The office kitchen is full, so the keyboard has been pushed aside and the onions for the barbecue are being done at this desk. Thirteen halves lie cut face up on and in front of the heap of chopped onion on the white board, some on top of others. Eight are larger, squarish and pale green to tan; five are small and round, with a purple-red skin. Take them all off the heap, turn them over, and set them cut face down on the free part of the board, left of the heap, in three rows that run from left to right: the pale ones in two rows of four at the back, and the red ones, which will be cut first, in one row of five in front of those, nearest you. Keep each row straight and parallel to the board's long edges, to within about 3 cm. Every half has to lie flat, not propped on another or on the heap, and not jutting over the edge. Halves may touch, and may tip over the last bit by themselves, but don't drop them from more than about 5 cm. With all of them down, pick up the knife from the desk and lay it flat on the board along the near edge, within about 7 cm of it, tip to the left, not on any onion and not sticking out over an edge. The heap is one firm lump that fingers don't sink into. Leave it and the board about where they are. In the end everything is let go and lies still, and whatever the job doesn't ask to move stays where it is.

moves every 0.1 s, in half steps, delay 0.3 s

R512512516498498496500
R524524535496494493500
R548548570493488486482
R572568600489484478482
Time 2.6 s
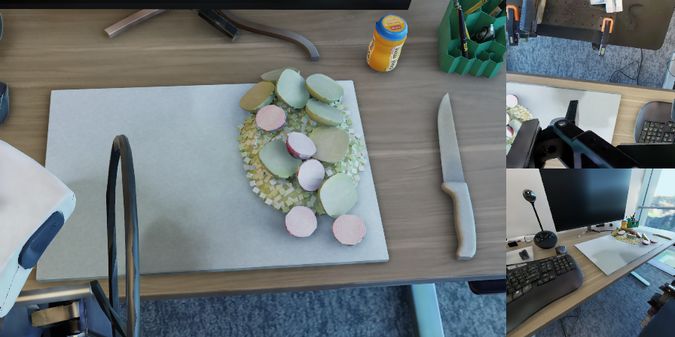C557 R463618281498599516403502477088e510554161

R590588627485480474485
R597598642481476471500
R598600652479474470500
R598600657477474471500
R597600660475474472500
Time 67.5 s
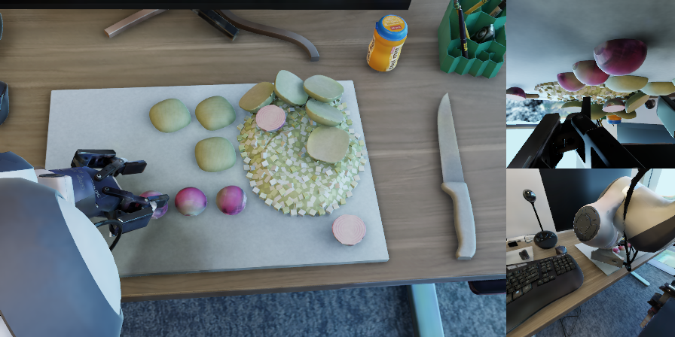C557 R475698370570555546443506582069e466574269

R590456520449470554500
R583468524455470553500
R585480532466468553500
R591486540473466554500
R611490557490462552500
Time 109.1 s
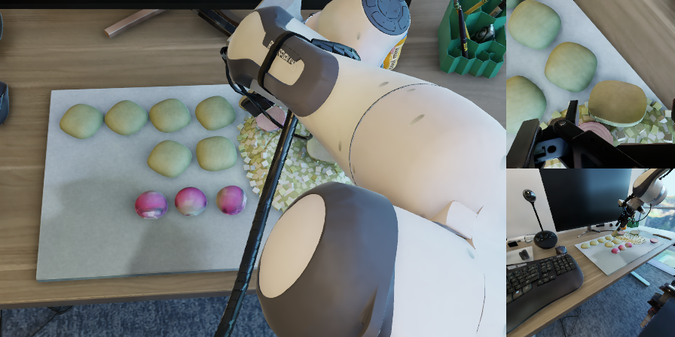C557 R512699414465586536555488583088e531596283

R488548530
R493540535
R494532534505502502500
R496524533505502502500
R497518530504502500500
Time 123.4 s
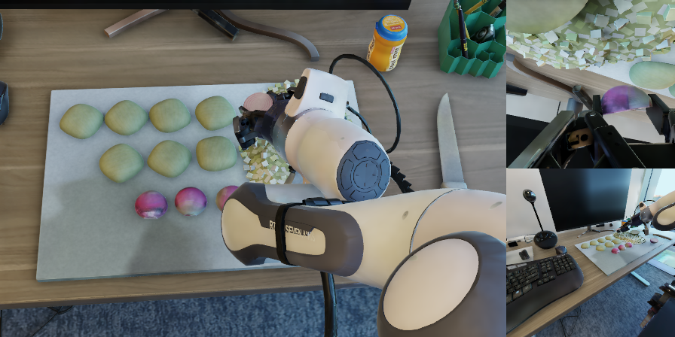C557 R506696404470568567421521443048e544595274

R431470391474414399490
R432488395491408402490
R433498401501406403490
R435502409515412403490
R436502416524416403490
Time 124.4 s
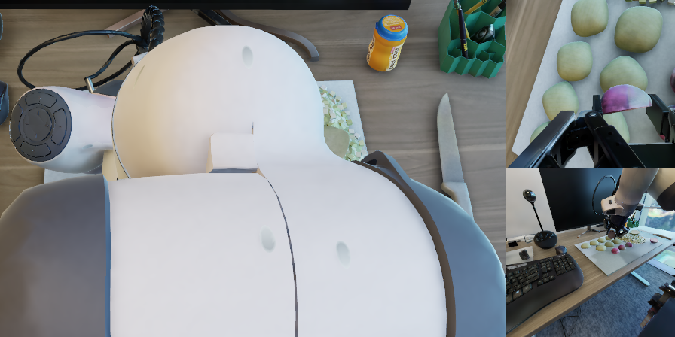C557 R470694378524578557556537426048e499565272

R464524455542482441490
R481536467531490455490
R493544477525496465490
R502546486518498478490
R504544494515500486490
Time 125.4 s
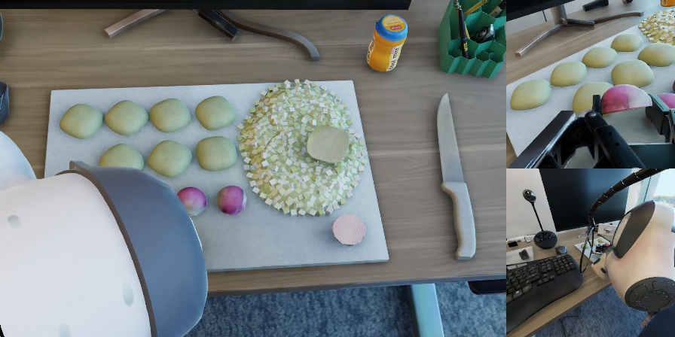C557 R458703368544529585586514450048e471578275

R510516497
R509510496
R508506494
R507504492
R507506492
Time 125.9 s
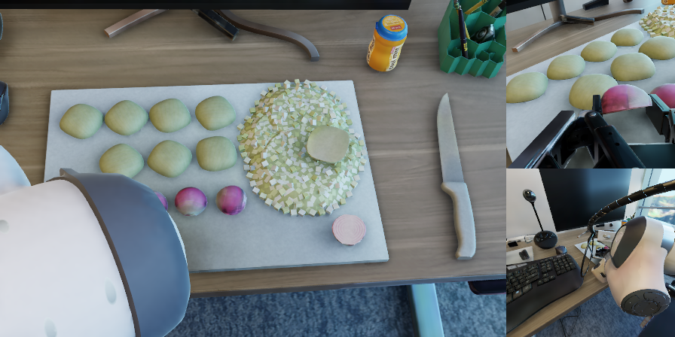C557 R458706369545527585586513451048e469581276

R506506490
R505506491
R503504492
R502502495
hold
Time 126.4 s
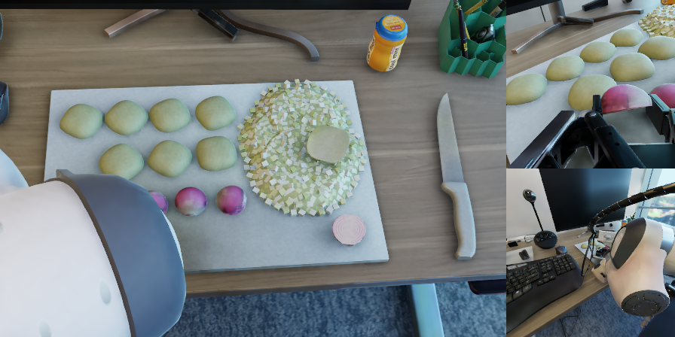C557 R459707368545527585586515451048e468582276

hold
hold
hold
hold
R500496500
R500494500
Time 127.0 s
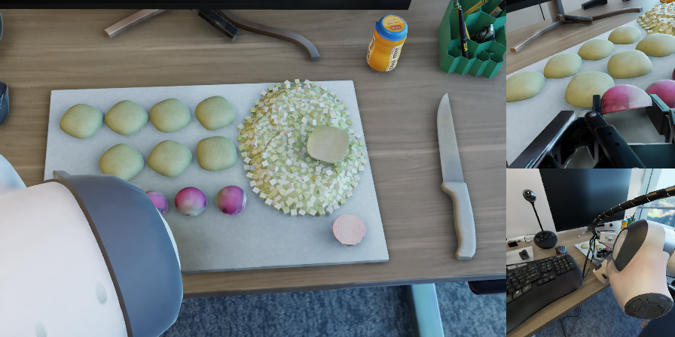C557 R459708368544527585586515451048e468582276

R500494500
R500496500
hold
hold
hold
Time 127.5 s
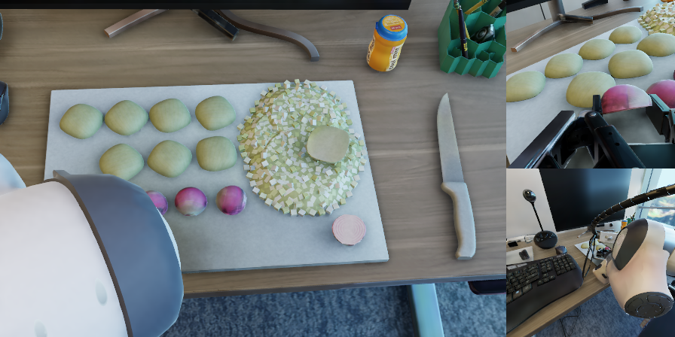C557 R459707368544527585586515451048e468581276

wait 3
R501500502499500498523
R501498502499500498523
R501498502499500498523
R500498500499500498515
R505478493497502499505
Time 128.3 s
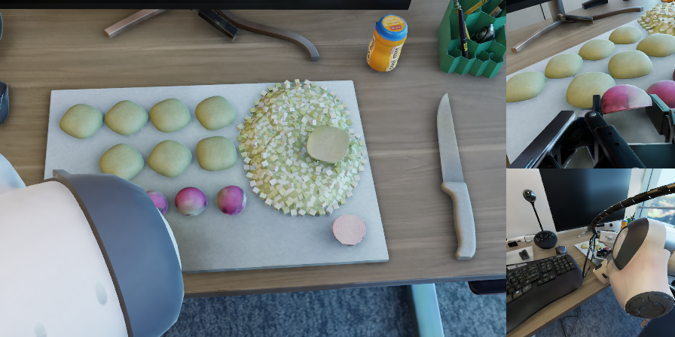C557 R459707368544528585586515451056e468581276

R508458485
R553444472497506499500
R596436459495510498500
R647448450492514497500
R680460444490518498500
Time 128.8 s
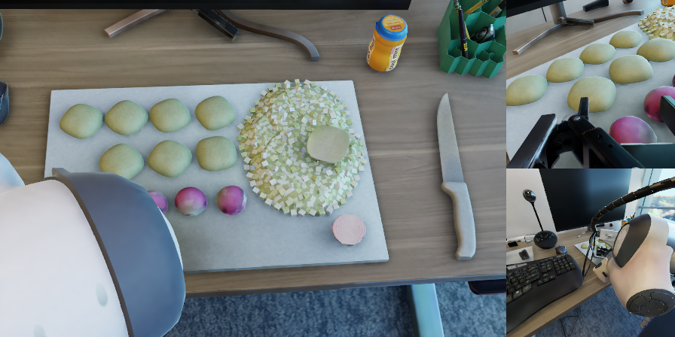C557 R460703367544527586586515451071e470577274

R693474444490518498500
R693484449493516499500
R687492454496516500500
R683498459496514500500
R678504463496514500500
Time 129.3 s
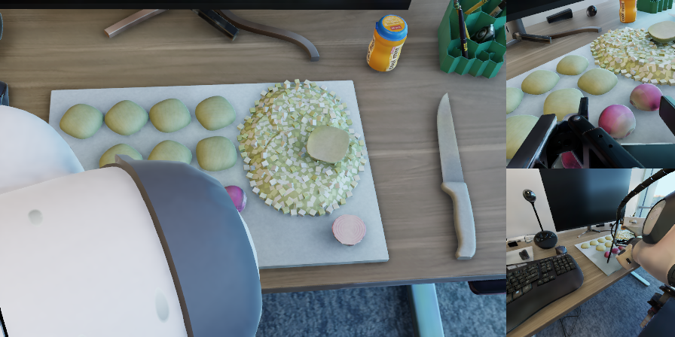C557 R491697359554530579581508442071e480567271

R676506469496514500500
R658510476498512501500
R636512482498512501500
R601516492501508502500
R572522502501506502500
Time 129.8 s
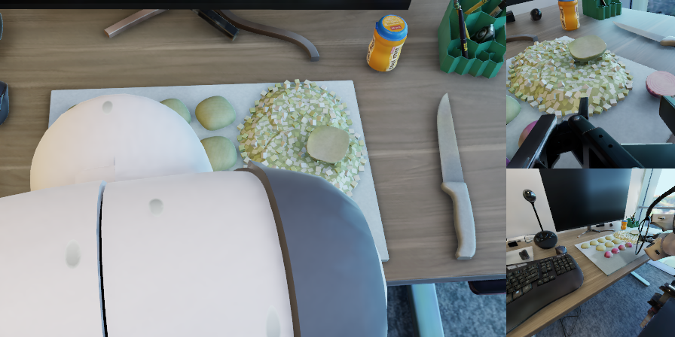C557 R528698351563532571575502433071e491563271

R538520510
R514520515
R500516518
R496514520
R497512521
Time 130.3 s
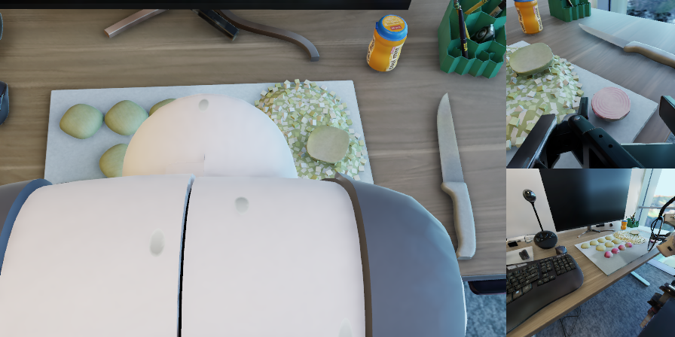C557 R543700348566533567571500430071e497564272

R497512521
R498512519
R497510513
R498508505
hold
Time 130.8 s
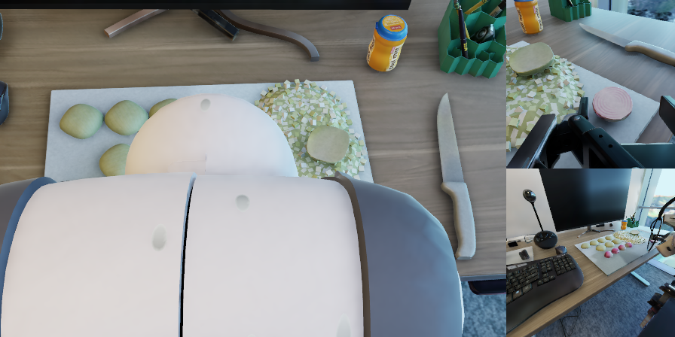C557 R543700350566533568572502430071e497565273

hold
R499494498
R499494498
R499494498
R499494498
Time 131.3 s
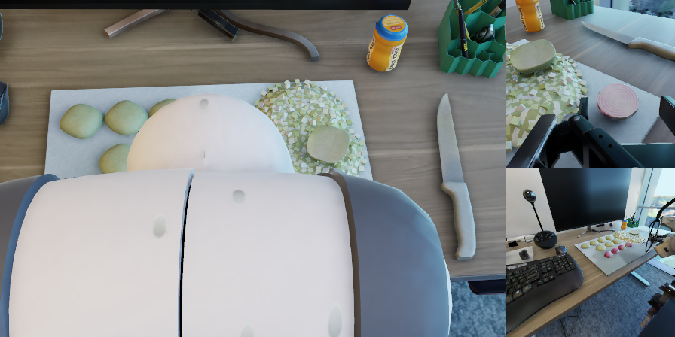C557 R542702351565533568572503430071e497567274

R499494498
R499494498
R499494498
R499494498
R509504509
R520514522
R528522529
R536532531
R534540528
R530544525
R524542522
R520538519
R516532514
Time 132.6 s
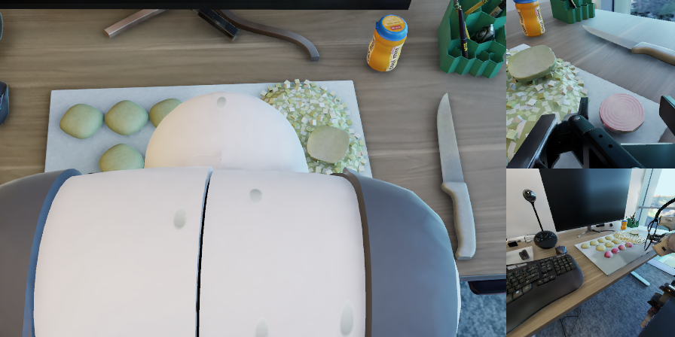C557 R546703355565531569572503431071e499569276

R513528509
R512524505
R510522502
R510522502
R508518503
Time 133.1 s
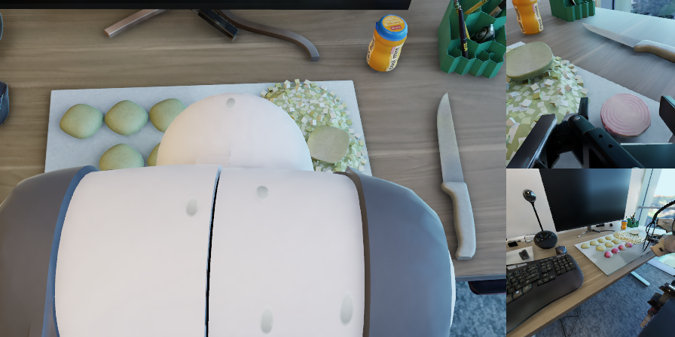C557 R548705357565531569572503431071e500571278

R505514502498500501460
R501506502498500501460
R498502501500500500460
R498496501500500500460
R493480499502500504460
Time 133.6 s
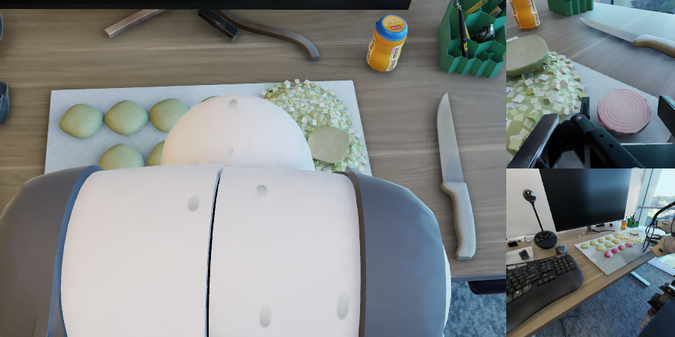C557 R549708357565533568572502430058e500573279

R488464499504500504460
R458446501520504523460
R427430501533506539490
R382426500552510564490
R353426497562514581490
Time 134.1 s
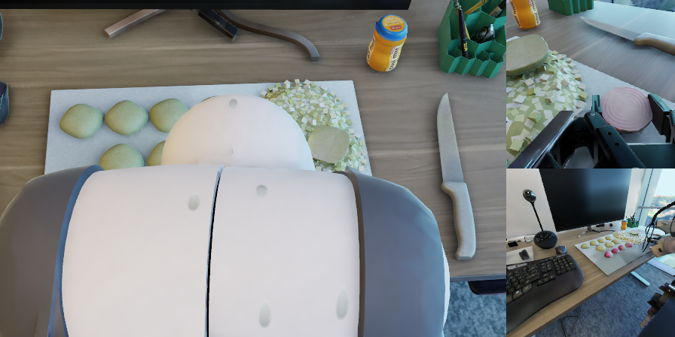C557 R548707358565533569571507430049e499572278

R339436495566518592490
R339442495568520598490
R345452494566522601490
R352458493565526604490
R354462494561528606490
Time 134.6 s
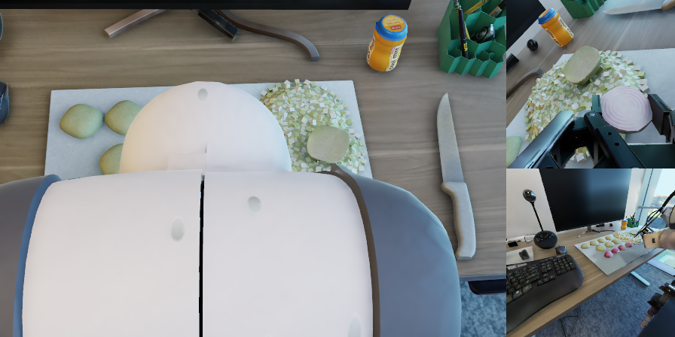C557 R522699362553536577547562438049e497565273

R355466496558528608490
R356470498554530609490
R358472501552530610490
R358476506547530613490
R356486511543530615490
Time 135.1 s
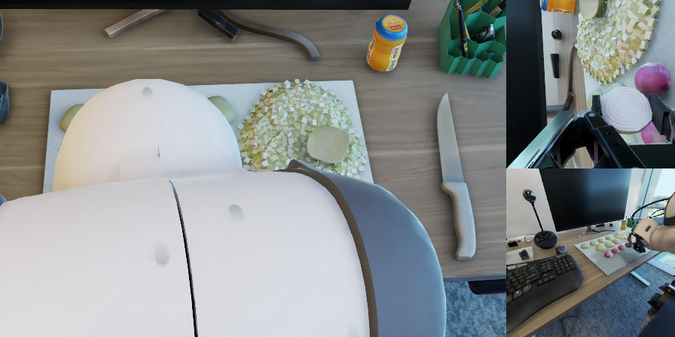C557 R491697363537539584481592465049e495562270

R355498514539530615490
R354508516537530616490
R366520517531528607490
R377530516526526601490
R405538516518522582490
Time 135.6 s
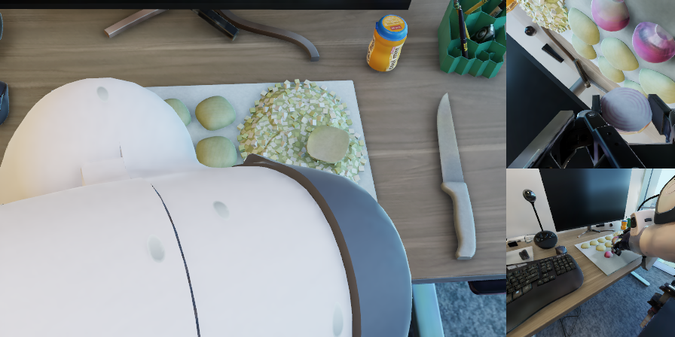C557 R462694365522539589418557495049e493565272

R428542513513518567490e502564544
R459542511511514544490
R478540509507510528490
R491532504506506513490
R497524504505504506490
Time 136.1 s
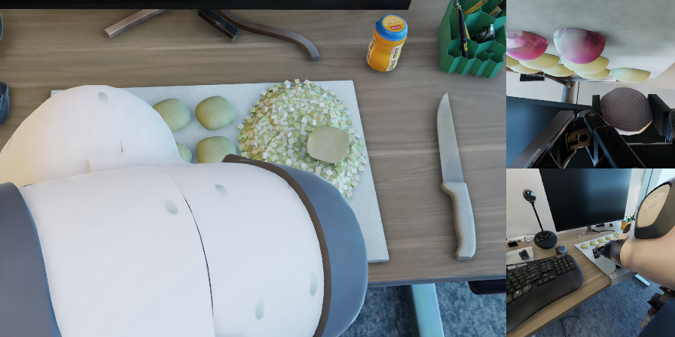C557 R443701366512539591401506510049e492573279

R501510502e517526516
Re517518512
R503494501
R500492500
R499490498504502496490
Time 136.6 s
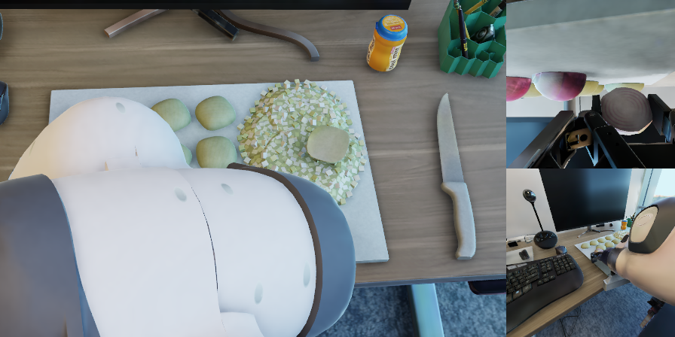C557 R442707367511539591401499512049e493579282

R497490499504502494490
R498492496
R503496496
R505500497
R507500496
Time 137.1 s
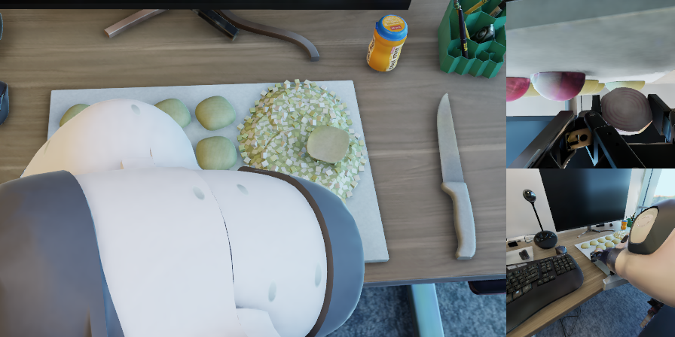C557 R441706368511538592401499513049e494580283

R507500496
R504500496
R503500496
hold
hold
